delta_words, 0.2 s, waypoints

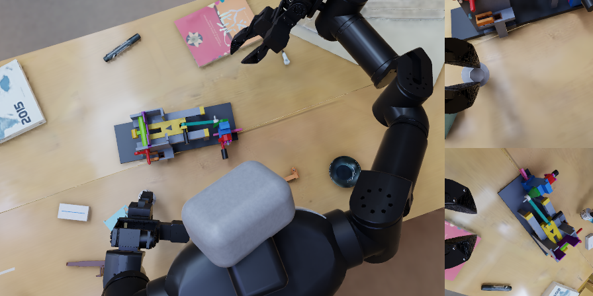R 44 1232 451, -56 79 -26, -77 -38 51, 32. L -202 1336 67, 2 93 37, -9 37 -93, 21. Camera 1403, 0 99 16, 100 0 0

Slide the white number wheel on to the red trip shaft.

R right 0 tipaway 0 open 1 L left 15 down 7 away 17 tipaway 6 cw 7 tipleft 10 close 21
